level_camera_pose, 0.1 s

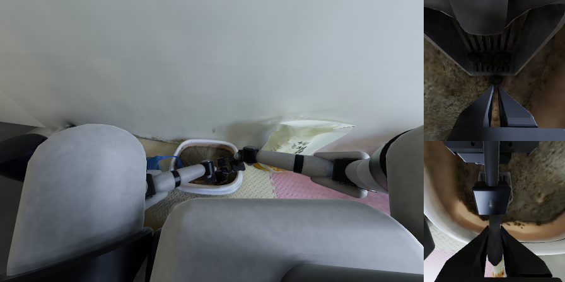R 138 626 366, -8 100 3, -12 -5 99, 21. L 4 724 348, 10 99 4, 12 3 -99, 9. Base. Camera 753, 1 72 69, 100 -1 0
R534656341492600503488495599021 L501681337510599504512503401009 B500500500

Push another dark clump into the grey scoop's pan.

R534657341491600503488496599000 L504681336511599503511502401008 B500500501
